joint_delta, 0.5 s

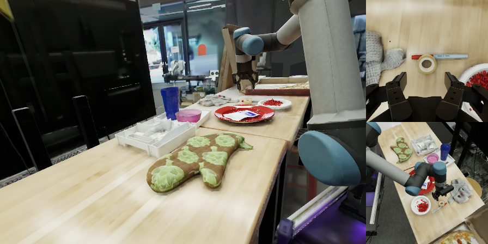R joints -208 -68 89 -124 -100 32, 640 -241 93, 11 -26 -96, -88 -48 3, 62. Camera -61 573 280, 83 -46 -33, -52 -85 -10

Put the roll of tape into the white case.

R491513544413505471501
